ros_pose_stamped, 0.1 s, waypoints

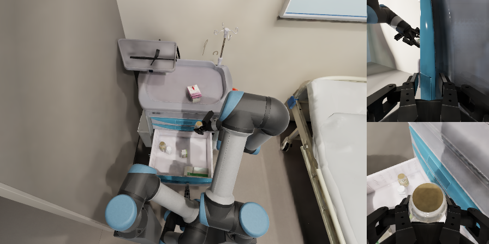R 576 -65 -49, 35 60 -72, 86 -50 0, 48. L 268 -17 -307, 82 0 57, 57 0 -82, 34. Camera -119 31 1008, 57 0 -82, 4 -100 3
right_pose: {position: {x: 0.5756, y: -0.0653, z: -0.0487}, orientation: {x: -0.804, y: -0.462, z: -0.323, w: 0.187}}
right_gripper: {position: 0.0483}
left_pose: {position: {x: 0.2678, y: -0.0172, z: -0.3074}, orientation: {x: -0.327, y: 0.329, z: -0.627, w: 0.625}}
left_gripper: {position: 0.0341}

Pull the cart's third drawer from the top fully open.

right_pose: {position: {x: 0.5755, y: -0.0651, z: -0.0490}, orientation: {x: -0.804, y: -0.462, z: -0.325, w: 0.186}}
right_gripper: {position: 0.0083}
left_pose: {position: {x: 0.2639, y: -0.0175, z: -0.3065}, orientation: {x: -0.325, y: 0.325, z: -0.629, w: 0.627}}
left_gripper: {position: 0.0345}
